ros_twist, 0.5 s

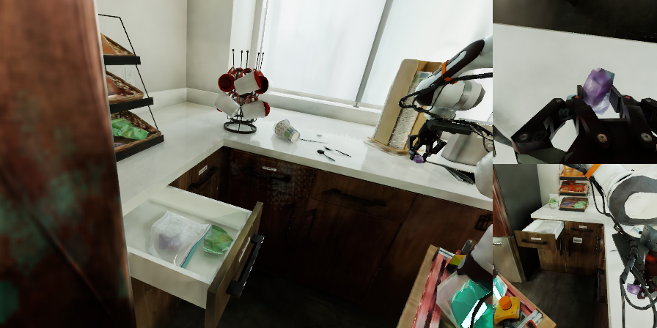R 268 -523 84, 0 -1 -100, 84 54 0, 40. Camera 152 653 389, 61 -67 -42, -69 -71 12

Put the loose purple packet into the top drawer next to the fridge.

twist: {linear: {x: 0.003, y: 0.002, z: 0.000}, angular: {x: 0.00, y: 0.00, z: 0.00}}
gripper: {position: 0.040}
